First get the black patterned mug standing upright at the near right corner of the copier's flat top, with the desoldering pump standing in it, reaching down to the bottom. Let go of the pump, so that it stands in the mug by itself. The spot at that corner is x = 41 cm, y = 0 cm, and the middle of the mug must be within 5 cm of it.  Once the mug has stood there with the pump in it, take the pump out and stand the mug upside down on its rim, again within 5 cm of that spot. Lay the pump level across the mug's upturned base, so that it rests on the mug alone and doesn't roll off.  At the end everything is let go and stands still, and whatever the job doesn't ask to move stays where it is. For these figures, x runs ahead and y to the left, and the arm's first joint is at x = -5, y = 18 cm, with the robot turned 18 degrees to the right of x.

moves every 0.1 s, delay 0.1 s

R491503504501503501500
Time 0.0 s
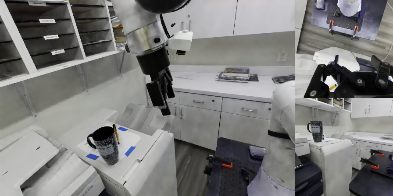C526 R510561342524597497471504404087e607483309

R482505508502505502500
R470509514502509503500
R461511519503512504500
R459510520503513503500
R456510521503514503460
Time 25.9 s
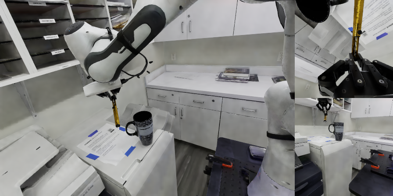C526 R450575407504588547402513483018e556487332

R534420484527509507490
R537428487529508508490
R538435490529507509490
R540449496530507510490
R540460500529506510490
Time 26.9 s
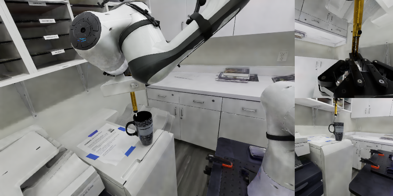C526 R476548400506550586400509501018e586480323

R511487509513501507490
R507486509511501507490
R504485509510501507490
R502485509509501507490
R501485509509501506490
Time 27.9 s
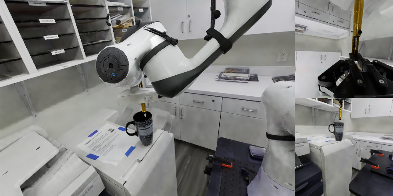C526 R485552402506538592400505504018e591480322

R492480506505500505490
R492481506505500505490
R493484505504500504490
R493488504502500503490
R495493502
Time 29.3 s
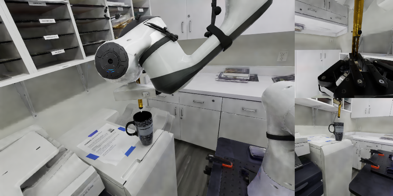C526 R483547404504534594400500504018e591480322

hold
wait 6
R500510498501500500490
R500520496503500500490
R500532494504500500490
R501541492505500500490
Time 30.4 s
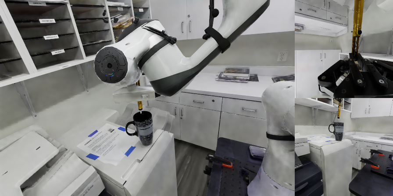C526 R483549403504534594400500504018e589480322

R502546492506500499490
R502546492506500499490
R502545492506500500490
R502544492506500500490
R502544491506500500490
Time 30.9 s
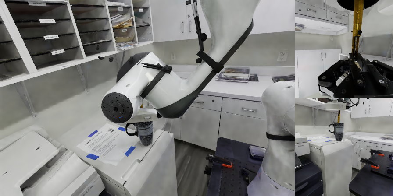C526 R483566400504528596400500505018e578480323

R502541492506500500490
R501531493505499500490
R501526495504499500490
R501521496
R502518497
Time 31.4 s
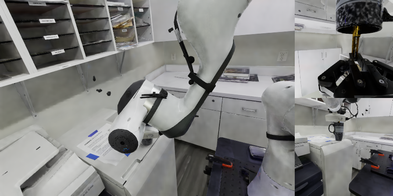C526 R483580398505522597400500505018e567482323

R502514497
R501512497
R501510498
R501509498
R500508499500499500490
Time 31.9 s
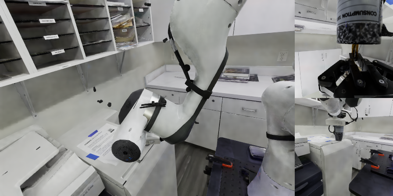C526 R483586397505522597400500505018e562483324

R500508499
R500508499
R500506499
R499504499
R499501499
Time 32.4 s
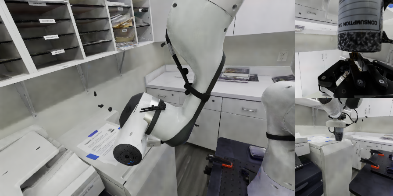C526 R483588397505522597400500505018e560484324

hold
hold
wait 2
R500500499499500500533
R501501500499500500533
R501501500499500500532
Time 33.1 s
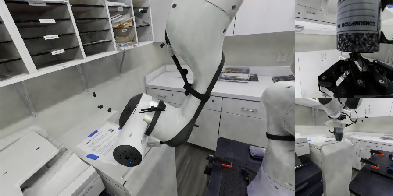C526 R483589397504522598400500504022e560484324

R502501501499500500524
R502501500499500500515
R501501500499500500506
hold
hold
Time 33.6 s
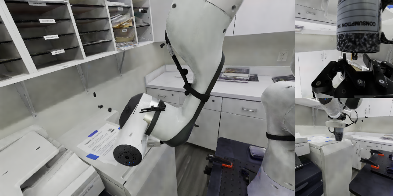C526 R483589397504522597400500504050e560484324

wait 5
R501498494
R501497489
R501497487
R503496486
R504496487
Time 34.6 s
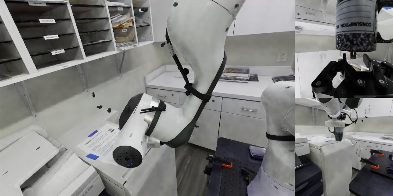C526 R482588395503523597400499503050e560484324

R504496487
R504495488
R504495488
R505495490
R505495492502502498500
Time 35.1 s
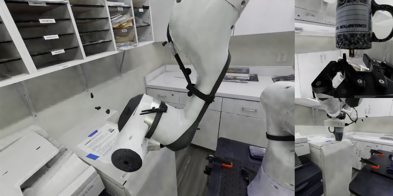C526 R481588391502524597400499502050e561484323

R505496495502502498500
R505496496501502498500
R505497497
R505497497
R504497498
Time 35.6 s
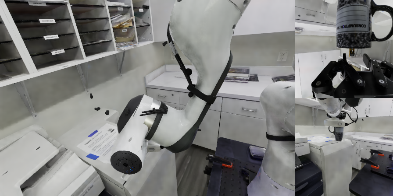C526 R482588390503523597400499503050e561484322

R502498499
hold
hold
hold
hold
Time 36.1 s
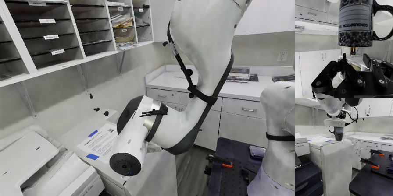C526 R483587390504523597400500504050e562484322

hold
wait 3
R499502507
R500503513
R499504516
R497504517
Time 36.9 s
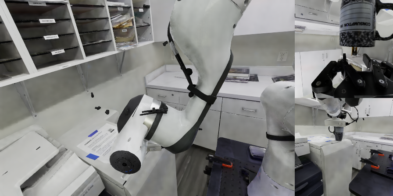C526 R484587391506523597400501506050e562484322

R495505516
R494505515
R494505511
R494506510
R493506510
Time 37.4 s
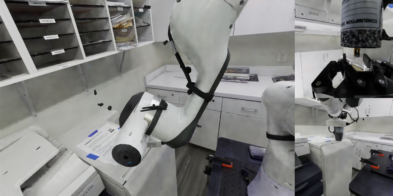C526 R485587395506523597400500506050e562484323

R493506510
R494507511
R494507510
R493507509
R493507507
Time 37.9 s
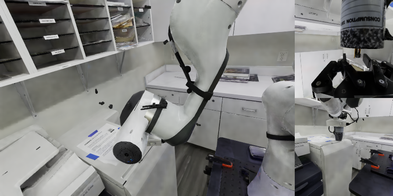C526 R485587397506523597400500506050e562484324

R493507506
R493507505
R493507505
R494506505501498500460
R495504503501499501460
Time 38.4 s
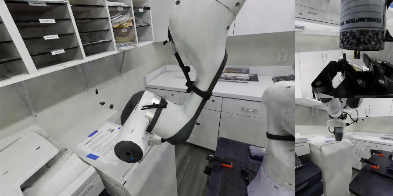C526 R484588398505523597400501505049e561484324

R496502501501500501460
R497501499500500502462
R498500498500500502471
R500499498500500502481
R501499499500500501482
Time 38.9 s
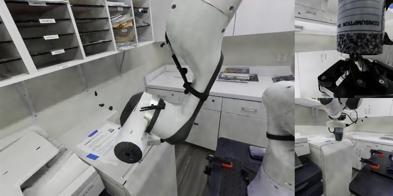C526 R483589399504523597400501504018e560484325

R501499499500500501482
R502499500500500500482
hold
hold
hold
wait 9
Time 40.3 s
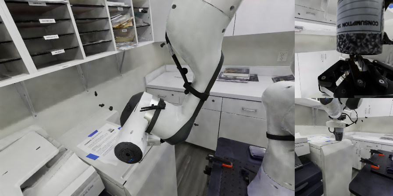C526 R483589399504523597400500504018e560484325

hold
hold
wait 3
R499489501
R499479502499500500490
R499465504497500500490
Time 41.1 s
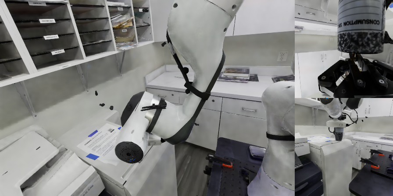C526 R483588399504523597400500504018e562484324

R500455505496500500490
R502449506495501499490
R505448506494501499490
R506450505493502499490
R505451505493502499490
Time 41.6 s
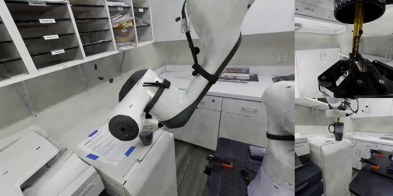C526 R482571401503524597400499503018e574481323

R504452505493502499490
R502452506493501499490
R500454506493501500490
R500455507492501500490
R497465506490502501490
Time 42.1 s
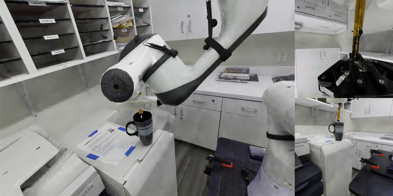C526 R483552402503530595400499503018e588480322

R494474506488503502490
R489487506486503503490
R486496506484503504490
R481506507481504506490
R478512507478505507490
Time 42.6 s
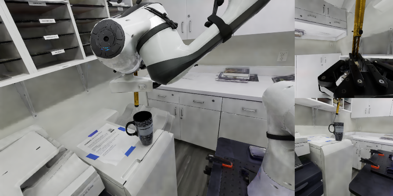C526 R482543404502543590400494505018e593480322

R474519508476507508490
R470525509475508508490
R467534510474508507490
R465541511474508507490
R466547511476508505490
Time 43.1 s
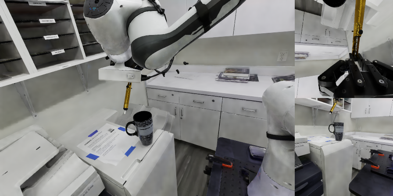C526 R476550405501569573402486515018e589480324

R468549511479508504490
R470547510482507503490
R471548509483507503490
R472549509484507503490
R473550509484507503490
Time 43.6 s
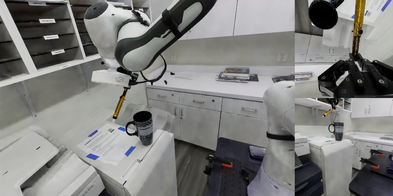C526 R468567407501585553405484527018e576481328

R478539508488505501490
R478540508488505501490
R477543507487506501490
R476548507485507502490
R479540508489505501490
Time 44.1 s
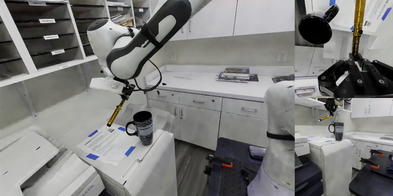C526 R463581408501592539407486535018e565483331

R478542509488505501490
R477545508487506501490
R476549508485507502490
R479541508488505501490
R477544507488505501490
